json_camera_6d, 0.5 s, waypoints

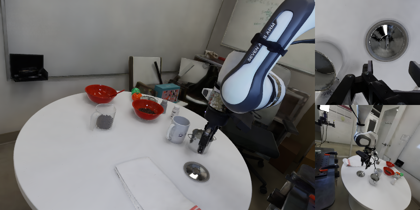R 159 149 688, -24 87 43, -48 28 -83, 60. Camera 483, 24 -88 -42
{"arm": {"position": [0.159, 0.149, 0.688], "rotation": [0.843, 0.408, -0.351, -0.482, 0.281, -0.830], "gripper": 0.060}}

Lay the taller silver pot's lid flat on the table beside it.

{"arm": {"position": [0.174, 0.133, 0.670], "rotation": [0.845, 0.395, -0.360, -0.483, 0.277, -0.831], "gripper": 0.060}}
